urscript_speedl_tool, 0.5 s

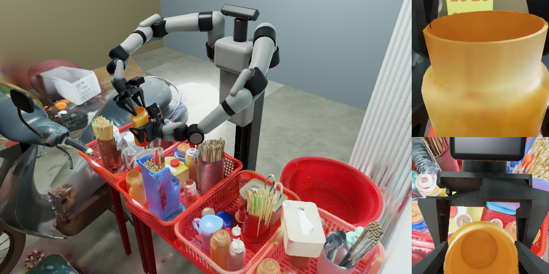R -262 593 1051, 55 77 -33, -51 0 -86, 51. L -267 662 1053, -84 8 54, 54 1 84, 88. Camera 983, 0 56 83, 100 0 0

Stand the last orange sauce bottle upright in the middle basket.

speedl(in_tool([0.001, 0.001, 0.002, 0.00, 0.00, 0.00]), a=5) # right
rq_move(228) # right
speedl(in_tool([0.031, 0.005, -0.047, 0.00, 0.01, -0.01]), a=5) # left
rq_move(0) # left
